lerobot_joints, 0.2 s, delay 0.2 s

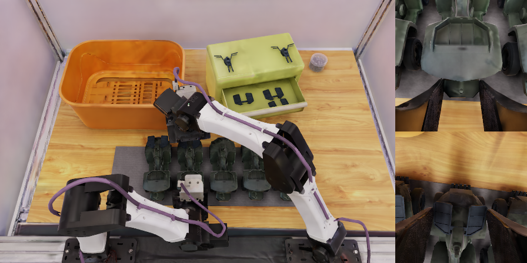R joints 53 127 113 -55 20 42, 324 62 90, 46 5 -88, 13 -99 2, 64. L joints -88 99 45 -34 -67 -89, 150 56 42, 91 3 -41, 3 -100 -1, 42. Camera -183 21 969, 51 2 -86, 1 -100 -1
{"right_j1.pos": 53.2, "right_j2.pos": 127.2, "right_j3.pos": 112.8, "right_j4.pos": -55.0, "right_j5.pos": 20.0, "right_j6.pos": 42.4, "right_grip.pos": 76, "left_j1.pos": -87.9, "left_j2.pos": 99.5, "left_j3.pos": 44.7, "left_j4.pos": -33.9, "left_j5.pos": -66.6, "left_j6.pos": -88.7, "left_grip.pos": 50}

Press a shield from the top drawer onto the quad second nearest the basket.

{"right_j1.pos": 53.1, "right_j2.pos": 127.4, "right_j3.pos": 113.2, "right_j4.pos": -55.6, "right_j5.pos": 19.6, "right_j6.pos": 42.5, "right_grip.pos": 97, "left_j1.pos": -87.9, "left_j2.pos": 99.5, "left_j3.pos": 44.7, "left_j4.pos": -33.9, "left_j5.pos": -66.6, "left_j6.pos": -88.7, "left_grip.pos": 35}
